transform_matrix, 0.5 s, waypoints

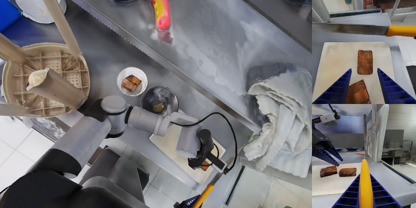R 152 -288 76, 97 -20 17, -20 -98 0, 19. L 293 -216 74, -8 -70 -71, -99 11 0, 56. Camera 213 147 760, 24 -5 -97, 56 -81 18
right matrix: -0.165 -0.198 0.966 0.152 0.034 -0.980 -0.195 -0.288 0.986 0.001 0.168 0.076; gripper: 0.019
left matrix: -0.074 -0.994 -0.077 0.293 -0.702 0.107 -0.704 -0.216 0.708 0.002 -0.706 0.074; gripper: 0.056

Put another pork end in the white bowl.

right matrix: -0.165 -0.198 0.966 0.152 0.034 -0.980 -0.195 -0.288 0.986 0.000 0.168 0.076; gripper: 0.000
left matrix: -0.091 -0.991 -0.095 0.290 -0.701 0.131 -0.701 -0.222 0.707 0.003 -0.707 0.034
